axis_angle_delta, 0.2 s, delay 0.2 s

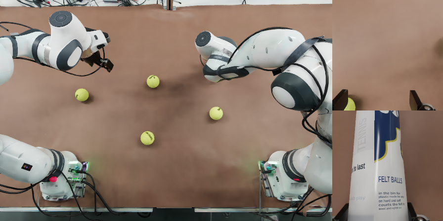R 533 -266 29, 15 -40 -90, -93 -36 0, 75. L 430 332 199, 10 -4 -99, -33 -94 0, 85. Camera -72 20 1047, 32 1 -95, 0 -100 -1

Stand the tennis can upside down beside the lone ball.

right position: -0.3 0.1 0.3; rotation: 0.84 0.54 -0.01 0.5; gripper: 3.5
left position: 0.0 0.0 0.0; gripper: 8.5
